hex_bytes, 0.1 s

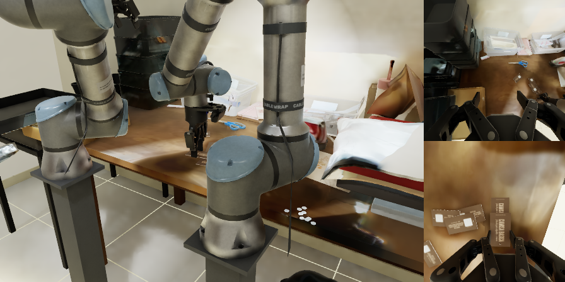R -51 483 1026, 0 100 0, -36 0 -93, 48. L -307 101 1295, 27 88 38, 83 0 -56, 88. Camera 520, 0 40 92, 100 0 0

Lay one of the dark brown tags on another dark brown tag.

800800800800800800904800800800800800800000
